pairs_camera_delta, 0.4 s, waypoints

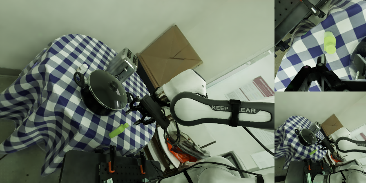R -28 125 619, -72 54 44, -62 -79 -5, 57. Camera 516, 73 -52 -45

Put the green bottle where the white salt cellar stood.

position x=+4 y=+21 z=+0 rotation rx=+2.8 ry=-1.4 rz=-0.4 grip=-1
